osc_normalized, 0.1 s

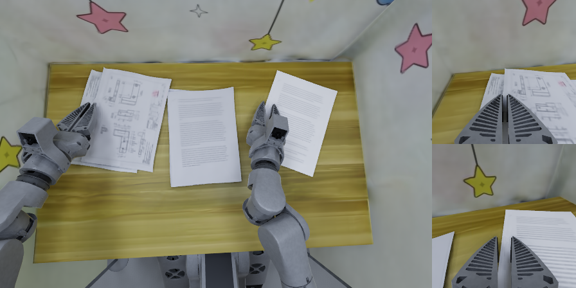R 596 -171 18, 80 -25 -54, -30 -95 0, 27. L 598 363 47, 83 -12 -55, -15 -99 0, 8. Base. Camera 394 31 637, 14 -5 -99, -4 -100 5

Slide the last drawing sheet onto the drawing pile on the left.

[0.003, 0.000, 0.001, 0.000, 0.000, 0.000, 0.53, -0.005, 0.069, -0.031, -0.005, 0.001, 0.000, 1.00, 0.000, 0.000, 0.000]
